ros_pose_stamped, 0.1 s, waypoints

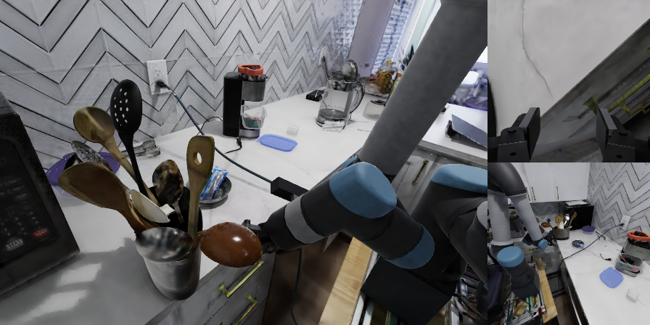R 279 306 39, 55 13 -82, -55 -69 -47, 43. Camera 76 576 463, 56 -63 -53, -72 -69 6
pose: {position: {x: 0.2791, y: 0.3058, z: 0.0388}, orientation: {x: -0.887, y: 0.354, z: -0.242, w: 0.170}}
gripper: {position: 0.0426}

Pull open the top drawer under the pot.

pose: {position: {x: 0.2507, y: 0.2990, z: -0.0152}, orientation: {x: -0.774, y: 0.561, z: -0.236, w: 0.174}}
gripper: {position: 0.0427}
